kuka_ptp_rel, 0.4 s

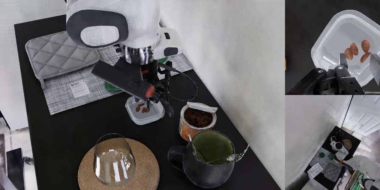R joints -26 31 11 -119 -6 153 -47, 581 -146 45, 6 4 -100, -57 82 -1, 31. Camera 403 -628 621, 23 64 -73, 94 -34 0

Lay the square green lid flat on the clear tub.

PTP_REL {A1 -0.51, A2 -8.53, A3 3.73, A4 -5.47, A5 -0.86, A6 -3.97, A7 -6.97}
GRIP(31.2)
